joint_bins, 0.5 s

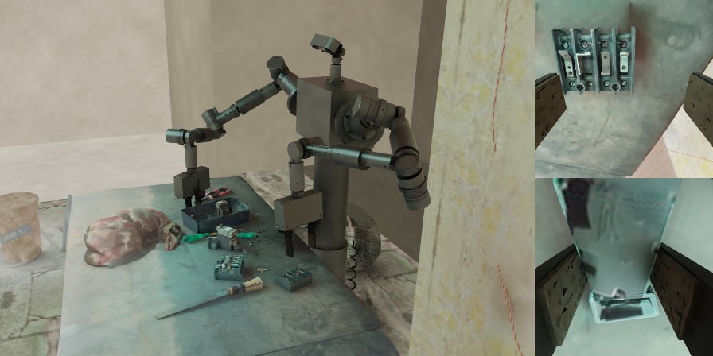R joints 150 -84 -122 -72 53 103 -72, 465 -149 14, 0 1 -100, 83 55 0, 40. L joints 65 38 -51 -132 -66 90 0, 270 440 107, -3 11 -99, -95 -31 0, 77. Camera 849 1741 846, -32 -88 -34, -94 34 0

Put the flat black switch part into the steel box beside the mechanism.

128 125 141 124 121 141 125 115 128 128 128 128 128 128 128 254
